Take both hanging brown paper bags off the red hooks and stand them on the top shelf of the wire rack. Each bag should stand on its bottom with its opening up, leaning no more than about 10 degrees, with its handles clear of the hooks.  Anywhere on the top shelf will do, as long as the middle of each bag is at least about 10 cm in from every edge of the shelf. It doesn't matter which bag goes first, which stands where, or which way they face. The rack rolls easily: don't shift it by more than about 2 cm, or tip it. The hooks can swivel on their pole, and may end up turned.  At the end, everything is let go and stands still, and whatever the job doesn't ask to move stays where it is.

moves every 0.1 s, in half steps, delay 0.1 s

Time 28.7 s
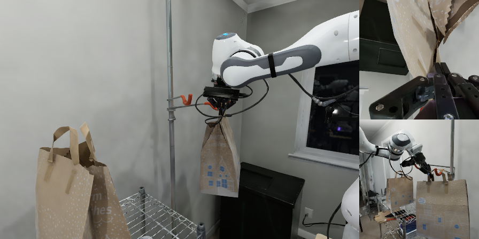C509 R554528457512584552408490538004e628488334

R582472454
R578486457498494500497
R571496461498494500497
R561502465500494500497
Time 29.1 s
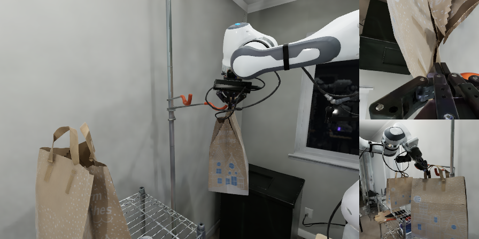C509 R563523451512585551408490539004e633490327

R550504470500494500497
R543504475500494502497
R537504478500492502497
R533502482502492502497
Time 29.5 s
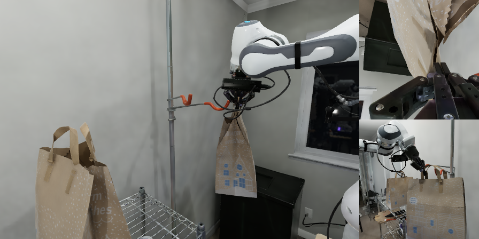C509 R570523447512586550408491539004e636491322

R528502483502492500497
R526502485502494500497
R524502485502494500497
R524502487500494502497
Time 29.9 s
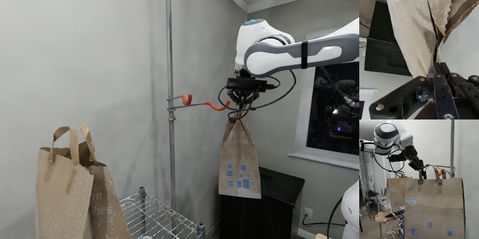C509 R573523445512586550408491539004e638492319

R519502490500494502497
R515502494502492500497
R511502495502492500497
R506502497502492500497
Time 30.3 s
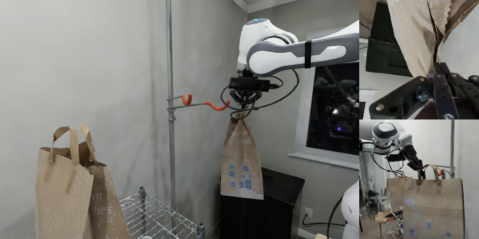C509 R575523444512586549408491539004e639493318

R506500499502494500497
R506500499502494500497
R506500499502494500497
hold
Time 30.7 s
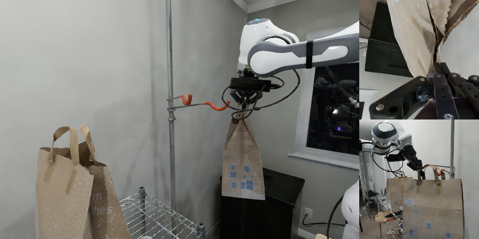C509 R575523444511586549408491537004e640493318

hold
R498498504
R497500506
R497500506
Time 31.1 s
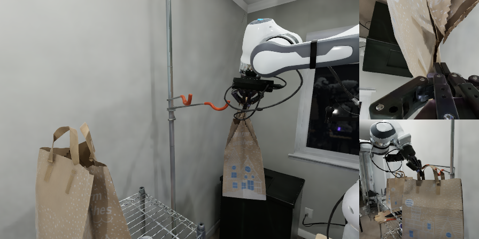C509 R576523443510586550407490536004e641494317

R499500506
R500498504
R501498504
R501498504
R501498504
R501498504
R500498504
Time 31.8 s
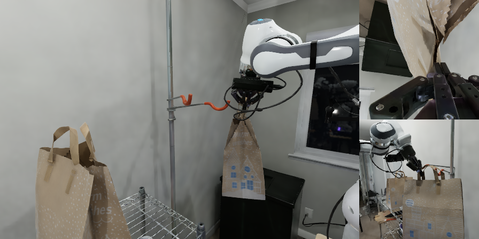C509 R575523444510586550407490535004e641494317

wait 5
R500496502
R500496488
R497496473
R496498449500498502497
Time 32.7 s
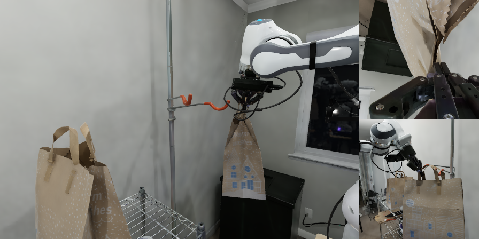C509 R575523444510586550407490535003e641494317

R495498425500496502497
R497502393500494502497
R499508367498494504497
R500512343498492504497
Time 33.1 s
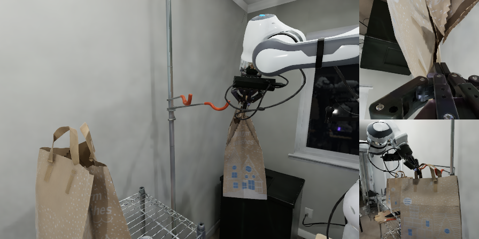C509 R574521438509585552406491532003e644496314

R500514327497492506497
R499516316497490506497
R495518314497490506497
R478520320497484506497
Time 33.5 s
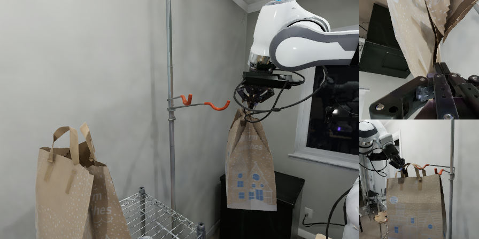C509 R571520416506585552404490527003e652503305

R461520328495482505497
R430520352495474505497
R403518373493470505497
R376518410494466503497
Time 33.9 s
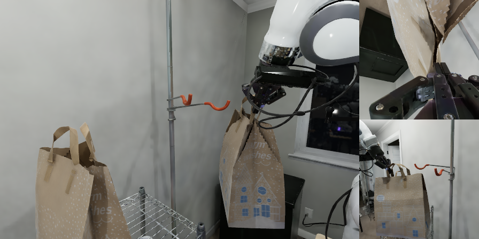C509 R564519392498585553402488515003e659510299

R354512441492464503497
R338506474492462503497
R327504496490458503497
R321502510488456500497
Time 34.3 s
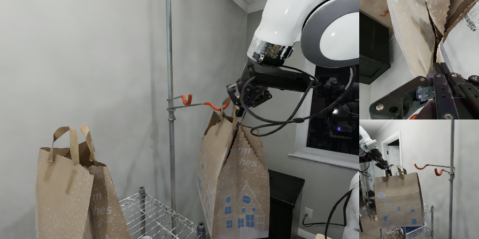C509 R544520384486584553401485497003e657506303

R321502514488454500497
R321504514488452500497
R321504512488450500497
R327508513488448500497
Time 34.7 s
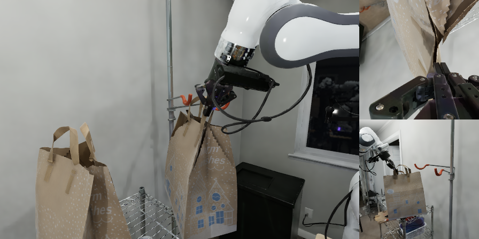C509 R520520388475585547404484476003e646496314

R333510513490446501497
R355516512490448503497
R378520511490452503497
R404522508490456503497
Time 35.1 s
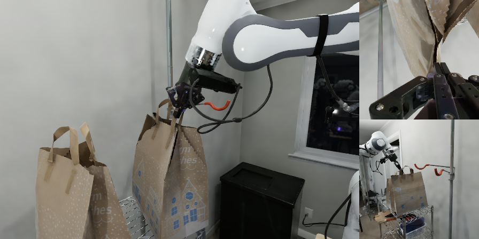C509 R497522392464585538413483454003e633490327

R423522506490462501497
R439526500492468501497
R450532498494472501497
R465540494494480503497
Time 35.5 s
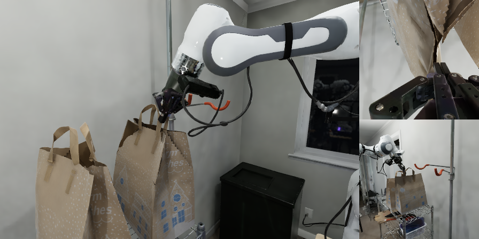C509 R486527395458586529422482440003e626488335

R479548489494486503497
R491550489494490501497
R500552486496494501497
R506538487496496501497
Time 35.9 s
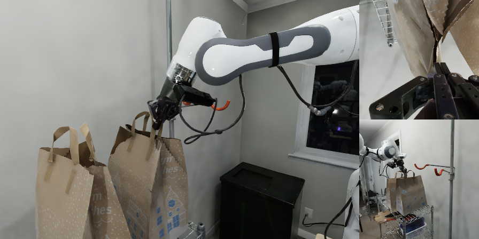C509 R481533396456586525426481436003e623488338

R508522485
R510510487
R510506487
R510504487
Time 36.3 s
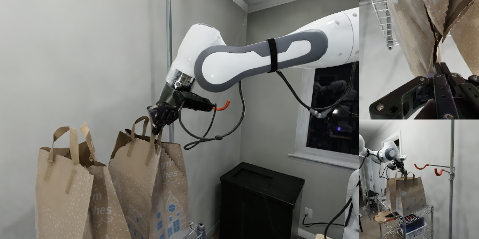C509 R481536395457587525426482435003e623488338

R510504487
R509504489
R511502491
R511500495
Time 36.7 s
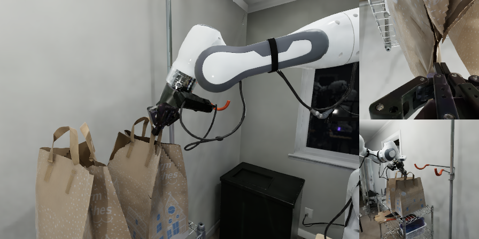C509 R481537394456587523427480435003e623488338

R506500497
hold
hold
hold
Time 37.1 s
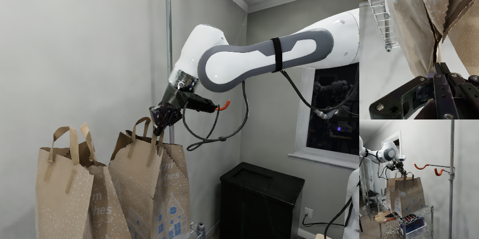C509 R482537394455586523427480435003e625488337

hold
hold
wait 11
R498496500500500500540
R498494500500500500540
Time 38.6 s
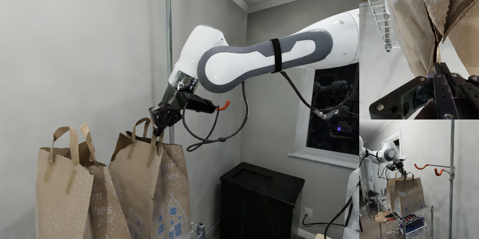C509 R482537394455586523427480435005e624488337

R500494500500500500540
R500494500500500500540
R500496500500500500540
R502498500500500500540
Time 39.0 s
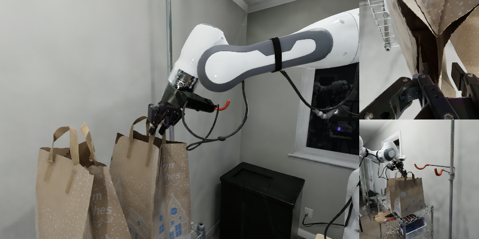C509 R482536394455586523427479435040e624488337

R511490491500500498540
R521482480500500498533
R539464461500500498524
R558450443498500498514
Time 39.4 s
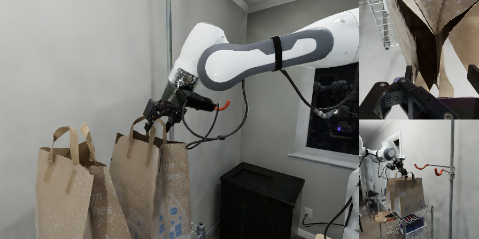C509 R482535393454586523427479434079e625488337

R573438429
R582434424
R577444433
R567460446
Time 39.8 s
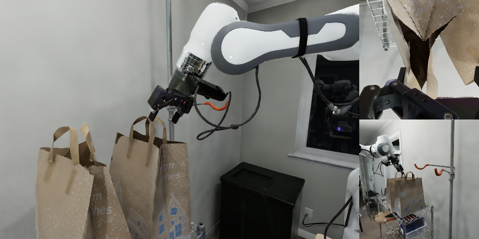C509 R488525385454586523428479433088e632489332

R549482466
R533500482499504496500
R521512491497506496500
R517518494497506496500
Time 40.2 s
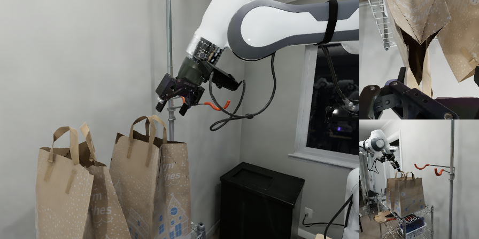C509 R493519380453585523429479433088e637490328

R517518496497506496500
R517516496496506498500
R515514496
R511508495
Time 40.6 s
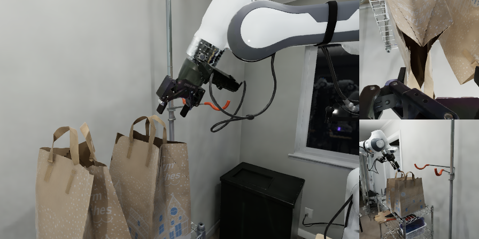C509 R494521380455586523428480434088e637490328

R511502495
R507498495
R504498497
hold
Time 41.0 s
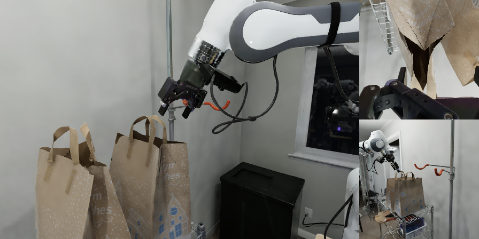C509 R495522379455586523427479435088e638490328

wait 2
R496500501
R496500501
R496500501
R496500501
R496500501
R496500501
R496500501
R496500501
R496500501
R496498500
R496498500
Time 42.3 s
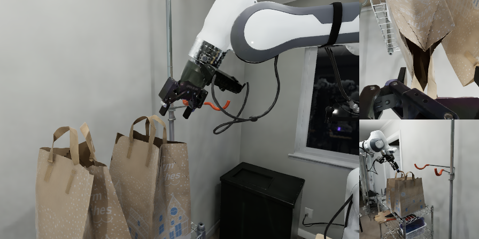C509 R496522379455586523427479435088e638490327

R496496500
R496496500
R496496500
R496496500
R496496500
R498496500
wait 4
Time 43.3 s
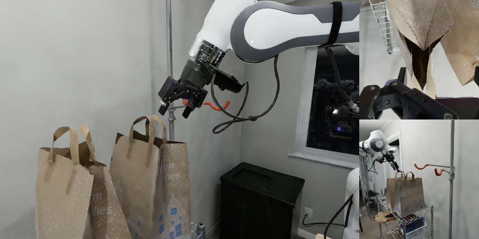C509 R495521379455586523427479435088e638490327

hold
hold
hold
hold
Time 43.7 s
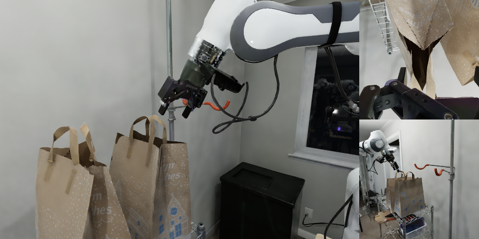C509 R495521379455586523427479435088e638490327

done
